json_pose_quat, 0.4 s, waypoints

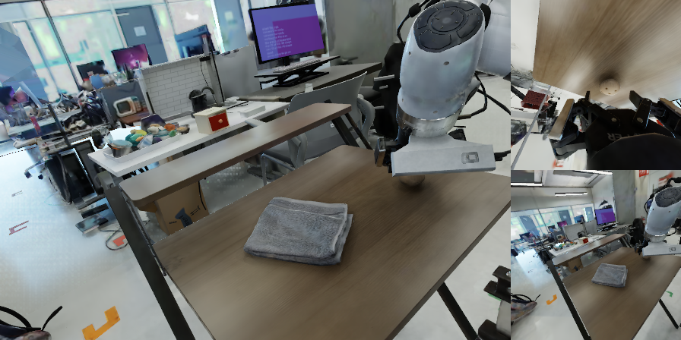R 594 -129 43, 35 -44 -83, 77 64 -1, 89. Camera 285 426 357, 79 -46 -40, -57 -80 -20
{"arm": {"position": [0.594, -0.129, 0.043], "rotation": [0.261, 0.406, 0.866, -0.131], "gripper": 0.089}}

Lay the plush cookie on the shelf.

{"arm": {"position": [0.605, -0.137, 0.021], "rotation": [0.257, 0.406, 0.869, -0.120]}}
